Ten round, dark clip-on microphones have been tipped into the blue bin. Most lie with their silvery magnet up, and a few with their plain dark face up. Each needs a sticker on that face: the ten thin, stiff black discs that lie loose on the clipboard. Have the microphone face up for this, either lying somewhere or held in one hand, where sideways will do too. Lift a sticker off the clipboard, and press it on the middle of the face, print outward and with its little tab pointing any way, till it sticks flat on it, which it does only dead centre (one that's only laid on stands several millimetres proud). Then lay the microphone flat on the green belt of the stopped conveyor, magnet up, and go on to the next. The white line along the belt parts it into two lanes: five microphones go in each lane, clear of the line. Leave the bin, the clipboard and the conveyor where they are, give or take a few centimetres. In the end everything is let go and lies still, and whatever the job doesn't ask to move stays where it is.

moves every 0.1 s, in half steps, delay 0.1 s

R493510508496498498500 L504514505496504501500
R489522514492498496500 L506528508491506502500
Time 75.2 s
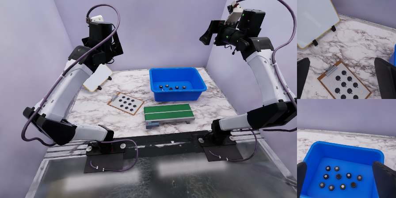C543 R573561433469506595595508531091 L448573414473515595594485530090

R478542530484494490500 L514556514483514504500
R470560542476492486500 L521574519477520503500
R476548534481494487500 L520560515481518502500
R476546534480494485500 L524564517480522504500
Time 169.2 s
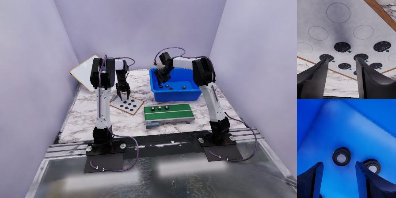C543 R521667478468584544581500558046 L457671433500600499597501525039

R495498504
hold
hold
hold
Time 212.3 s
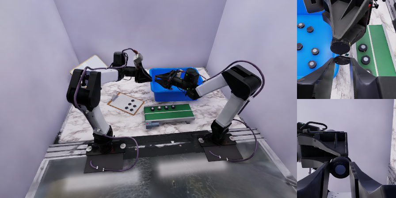C543 R511619428414494551491600497029 L503618421599509505505500400022

L501496504
L501496504
L501496504
L500496503
L500496503
L500496503
L500496503
L500496503
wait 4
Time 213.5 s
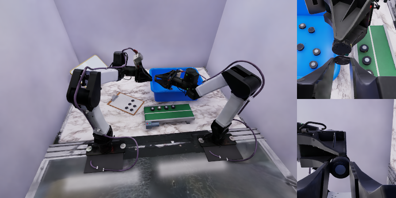C543 R511619428414494551491600497029 L504617421599509506506501400022

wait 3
L504504502
L508504501
L511504501
L515504503
L515506503
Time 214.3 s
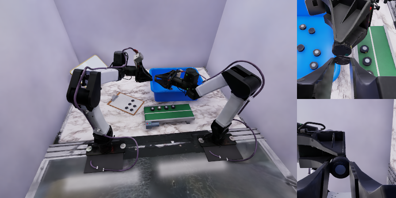C543 R511619428414494551491600497029 L504617421599509506506501400022

L517506505
L517508505
L518508503
L520508502
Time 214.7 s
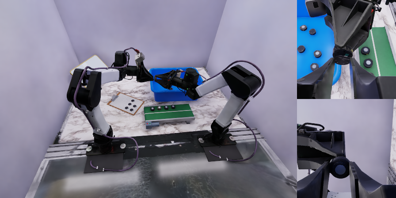C543 R511619428414494551491600497029 L506617421599509506506501400022

L520506502
L517506502
L514506501
L513504500
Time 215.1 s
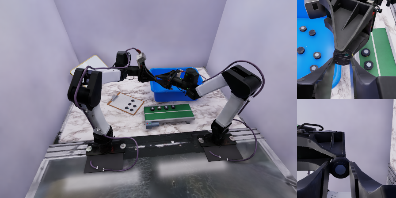C543 R511619428414494551492600497029 L508617422599509507507501400022

L513504500
L513504500
L512506498
L512504498
